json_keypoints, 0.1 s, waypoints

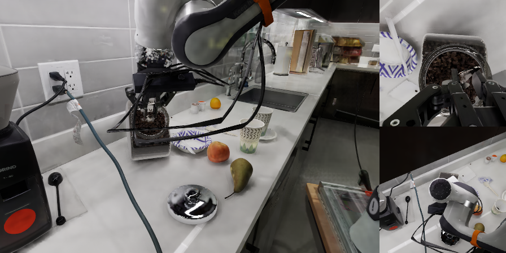R 628 -63 188, 23 -30 -92, 80 59 0, 24. Camera 363 493 413, 23 -89 -40, -96 -27 3
{"arm": {"points": [600.8, -26.2, 299.3, 610.7, -75.8, 188.3, 646.0, -49.7, 188.5]}}

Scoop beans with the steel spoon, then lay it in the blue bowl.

{"arm": {"points": [599.9, -25.2, 301.6, 618.3, -67.1, 190.2, 634.6, -55.0, 190.2]}}
